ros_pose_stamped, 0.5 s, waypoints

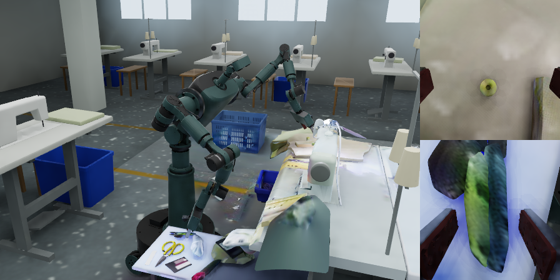R 309 -338 -242, -35 -15 -93, -38 93 0, 45. L 653 508 97, 38 43 -82, 75 -66 0, 85. Base. Head 5 60. Camera 1149 -1645 806, -45 82 -34, 88 48 0
right_pose: {position: {x: 0.3094, y: -0.3376, z: -0.2422}, orientation: {x: 0.189, y: -0.963, z: 0.039, w: 0.187}}
right_gripper: {position: 0.0455}
left_pose: {position: {x: 0.6527, y: 0.5083, z: 0.0974}, orientation: {x: -0.869, y: -0.393, z: -0.275, w: 0.125}}
left_gripper: {position: 0.0851}
base: {forward: 0.0000, left: 0.0000, turn_left: 0.000}
head: {pan: 0.087, tilt: 1.047}

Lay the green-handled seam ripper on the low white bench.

right_pose: {position: {x: 0.3067, y: -0.3343, z: -0.2269}, orientation: {x: 0.190, y: -0.963, z: 0.035, w: 0.190}}
right_gripper: {position: 0.0456}
left_pose: {position: {x: 0.6528, y: 0.5082, z: 0.0973}, orientation: {x: -0.869, y: -0.393, z: -0.275, w: 0.125}}
left_gripper: {position: 0.0860}
base: {forward: 0.0000, left: 0.0000, turn_left: 0.001}
